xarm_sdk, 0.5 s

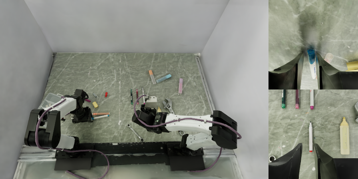R 190 -92 99, 80 2 -59, 3 -100 0, 23. L 191 246 13, -1 -1 -100, 99 16 -2, 23. Camera -179 18 968, 52 -4 -85, -3 -100 3
right.set_servo_cartesian([190.4, -91.6, 98.9, -179.8, -53.5, 1.4])
right.set_gripper_position(217)
left.set_servo_cartesian([190.8, 245.6, 12.9, -179.1, 0.2, 99.0])
left.set_gripper_position(225)

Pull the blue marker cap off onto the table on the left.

right.set_servo_cartesian([185.4, -60.2, 107.0, -181.1, -52.9, 7.6])
right.set_gripper_position(218)
left.set_servo_cartesian([193.3, 245.8, 39.5, -179.5, 0.2, 99.0])
left.set_gripper_position(0)
